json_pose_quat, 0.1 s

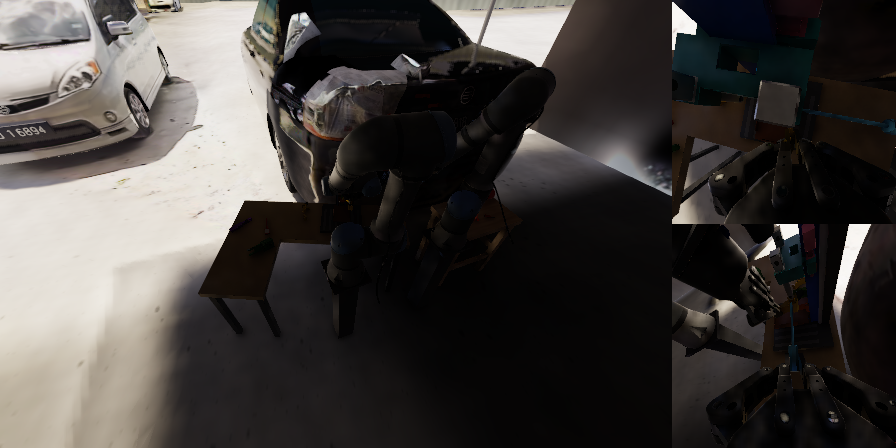R 326 -51 695, 0 63 -78, 89 -36 -29, 16. L 332 88 660, 25 4 -97, -18 -98 -8, 9. Camera -509 482 1448, 66 -24 -71, -35 -94 0
{"right": {"position": [0.326, -0.051, 0.695], "rotation": [0.284, -0.805, -0.491, -0.173], "gripper": 0.016}, "left": {"position": [0.332, 0.088, 0.660], "rotation": [0.030, -0.987, 0.094, -0.123], "gripper": 0.009}}

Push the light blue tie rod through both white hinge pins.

{"right": {"gripper": 0.000}, "left": {"position": [0.332, 0.088, 0.662], "rotation": [0.030, -0.987, 0.094, -0.125], "gripper": 0.000}}
